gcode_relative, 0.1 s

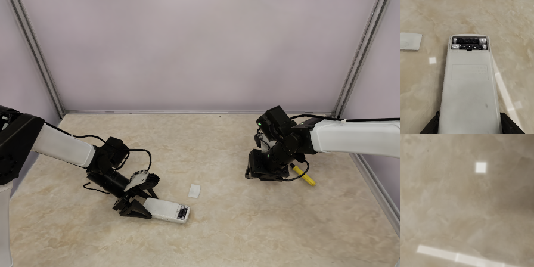R 336 -158 81, 30 32 -90, 8 -95 -31, 40. L 276 140 16, -20 -76 -61, -98 19 8, 54. Camera -174 -3 670, 76 0 -65, 0 -100 0

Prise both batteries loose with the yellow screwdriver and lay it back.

T1 G91 G1 X3.1 Y-12.2 Z0.2 A-0.7 B-2.6 C1.2 S40.3
T2 G91 G1 X-12.6 Y-5.2 Z-1.3 A0.0 B-0.1 C-0.2 S13.9
